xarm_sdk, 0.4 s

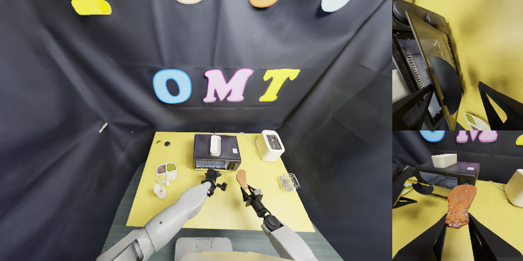R 411 -243 171, 92 29 -27, 31 -95 0, 41. L 493 -48 135, 60 -25 -76, -70 29 -65, 89. Base. Camera 161 59 995, 66 0 -75, 0 -100 0
right.set_servo_cartesian([410.6, -242.6, 170.5, 179.2, -74.6, 18.6])
right.set_gripper_position(383)
left.set_servo_cartesian([492.7, -47.8, 135.2, -139.3, -0.3, -112.5])
left.set_gripper_position(844)
base.move(0.0, 0.0, 0.0)

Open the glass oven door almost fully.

right.set_servo_cartesian([410.5, -242.5, 170.3, 179.0, -74.5, 18.8])
right.set_gripper_position(0)
left.set_servo_cartesian([461.5, -46.5, 102.1, -139.2, -0.1, -112.8])
left.set_gripper_position(672)
base.move(-0.3, 0.0, 0.0)
